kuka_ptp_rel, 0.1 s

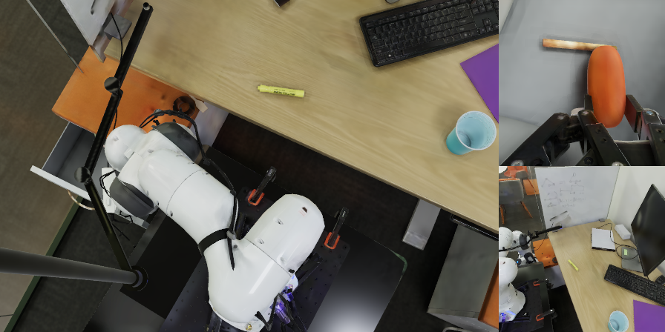R joints 80 100 -2 -70 -118 169 -105, 474 -72 367, 23 -23 -95, 48 -82 32, 39. Camera -2 66 2156, 11 -19 -98, -87 -49 0

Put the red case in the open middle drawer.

PTP_REL {A1 0.00, A2 -0.10, A3 0.08, A4 -0.14, A5 -0.31, A6 -0.16, A7 0.24}
GRIP(53.9)
